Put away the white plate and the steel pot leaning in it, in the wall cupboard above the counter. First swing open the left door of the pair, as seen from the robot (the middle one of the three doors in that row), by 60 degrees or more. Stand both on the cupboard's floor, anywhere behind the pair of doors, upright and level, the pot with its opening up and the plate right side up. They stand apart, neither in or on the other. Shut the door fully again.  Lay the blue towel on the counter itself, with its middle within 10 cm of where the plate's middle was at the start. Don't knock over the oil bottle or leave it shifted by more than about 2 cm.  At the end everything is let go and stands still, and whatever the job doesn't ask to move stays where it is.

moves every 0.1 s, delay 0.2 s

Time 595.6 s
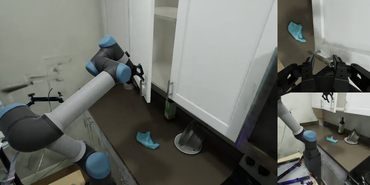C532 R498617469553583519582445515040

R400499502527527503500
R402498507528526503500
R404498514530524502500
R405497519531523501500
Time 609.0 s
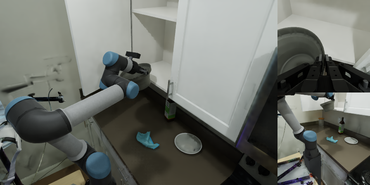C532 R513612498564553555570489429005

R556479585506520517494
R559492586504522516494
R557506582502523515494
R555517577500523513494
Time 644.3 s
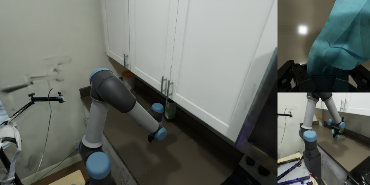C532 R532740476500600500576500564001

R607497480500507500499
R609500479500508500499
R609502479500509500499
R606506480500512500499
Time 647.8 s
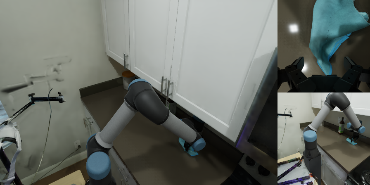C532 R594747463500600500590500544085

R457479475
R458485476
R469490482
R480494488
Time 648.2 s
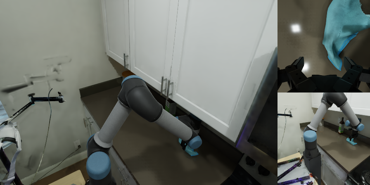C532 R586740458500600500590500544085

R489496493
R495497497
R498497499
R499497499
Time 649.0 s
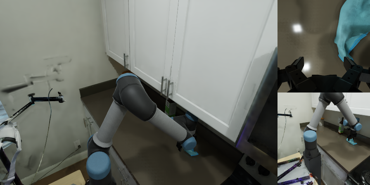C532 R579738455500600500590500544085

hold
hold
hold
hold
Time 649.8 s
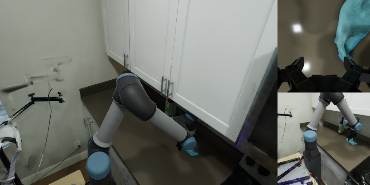C532 R579738455500600500590500544085

hold
hold
hold
hold
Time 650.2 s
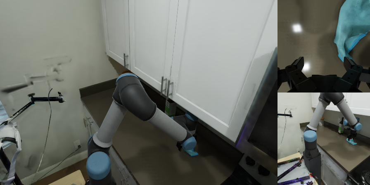C532 R580738455500600500590500544085

done
